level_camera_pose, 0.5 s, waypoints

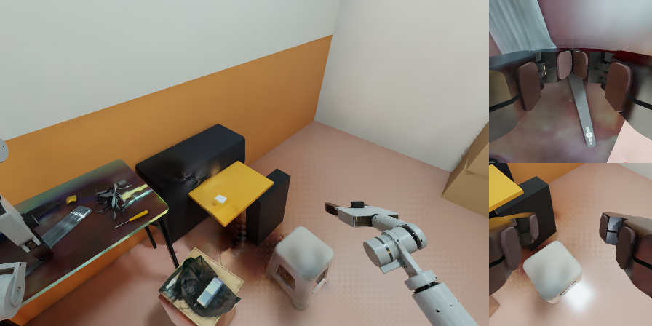R 430 804 677, 1 65 76, 100 -1 0, 101. L -692 772 426, 1 100 1, 76 0 -65, 15. Base. Camera 779, 0 64 77, 100 0 0
R607701419501565576600499500101 L327693357501600501576500435015 B500500500

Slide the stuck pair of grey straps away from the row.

L322693354501600501568500426015
